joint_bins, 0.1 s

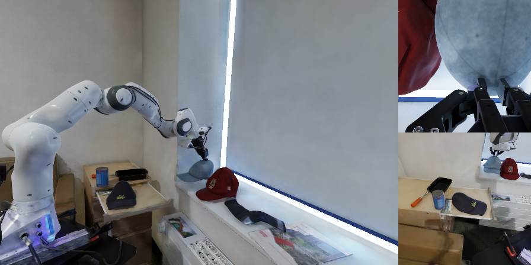R joints -8 51 -12 -72 -1 148 21, 819 -262 209, 37 -26 -89, 56 83 -1, 16. Camera -386 -816 546, 89 44 -13, 45 -89 3

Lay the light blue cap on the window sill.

127 132 128 133 128 127 128 0
